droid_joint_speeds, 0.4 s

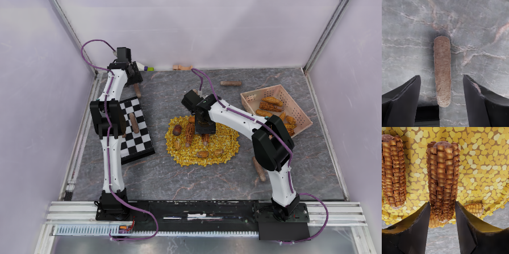R joints 44 118 96 -56 15 44, 312 -23 83, 32 -4 -95, -2 -100 3, 32. L joints 1 149 137 -42 -7 -17, 615 331 61, 58 14 -80, 34 -94 8, 51. Camera -153 0 959, 49 4 -87, 1 -100 -4

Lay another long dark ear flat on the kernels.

[0.00, 0.02, -0.07, 0.09, 0.00, 0.00, 0.78, 0.00, 0.00, 0.00, 0.00, 0.00, 0.00, 0.39]
